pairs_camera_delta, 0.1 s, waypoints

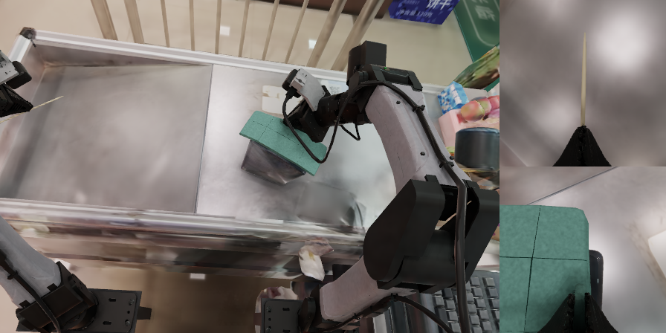R 86 -99 677, -64 6 76, 47 -75 46, 9. L -489 -130 679, 33 6 94, 62 74 -26, 1. Camera 708, 14 -43 -89

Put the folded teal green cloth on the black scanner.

R: position x=+0 y=-1 z=-5 rotation rx=+0.1 ry=-0.4 rz=+0.2 grip=-9 | L: position x=+0 y=+0 z=+1 rotation rx=+0.1 ry=-0.1 rz=+0.3 grip=-1
